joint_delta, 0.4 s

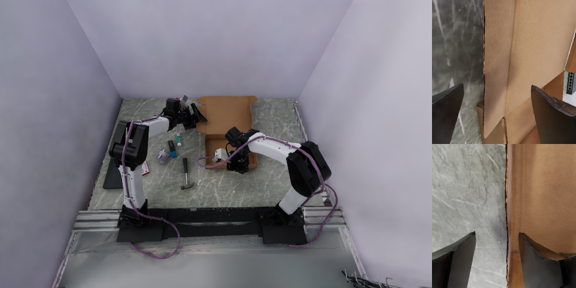R joints 37 98 62 -52 -8 -52, 226 -141 49, -5 15 -99, 100 -2 -5, 50. L joints -16 120 78 4 29 -40, 478 65 87, 53 -66 -53, -9 -67 74, 79. Camera -124 5 855, 52 -3 -86, -2 -100 2

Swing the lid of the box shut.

R501495506516504485501 L498491502493507504501
